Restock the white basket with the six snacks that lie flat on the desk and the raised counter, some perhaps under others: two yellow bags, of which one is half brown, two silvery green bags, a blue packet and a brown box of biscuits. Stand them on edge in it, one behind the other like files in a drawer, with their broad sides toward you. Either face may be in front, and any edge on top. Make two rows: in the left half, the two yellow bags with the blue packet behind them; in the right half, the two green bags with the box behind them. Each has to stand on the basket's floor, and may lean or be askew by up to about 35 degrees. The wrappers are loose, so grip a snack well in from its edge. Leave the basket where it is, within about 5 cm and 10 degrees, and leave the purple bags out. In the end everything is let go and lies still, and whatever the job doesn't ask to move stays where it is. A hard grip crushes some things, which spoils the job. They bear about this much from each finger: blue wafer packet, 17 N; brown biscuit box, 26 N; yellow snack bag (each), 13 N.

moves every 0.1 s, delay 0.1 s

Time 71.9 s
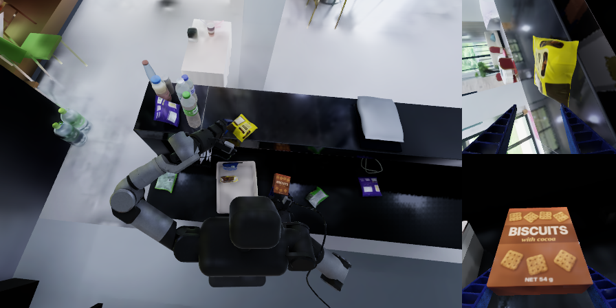C568 R582797309511530595597520483096e619740207 L504699363563550560464587465061e412674277

R470484521506488502500e506505517
R460478525508485502500e508505523
R452472527509482502500e508506529
R444467526510478502500e509505533
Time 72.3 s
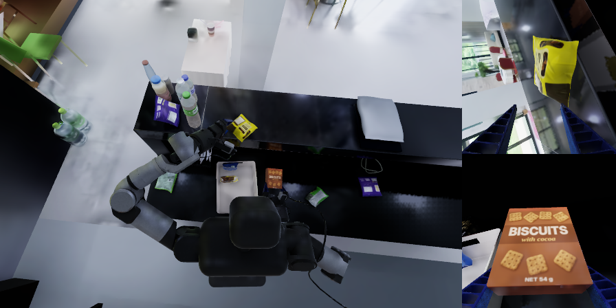C568 R566789319489519597597523506096e622742216 L504699363562550560464587465061e412674277

R438463523512475501500e510503537
R434460517513473500500e509501542
R433460510513472497500e509497545
R433460502513470495500e508493547
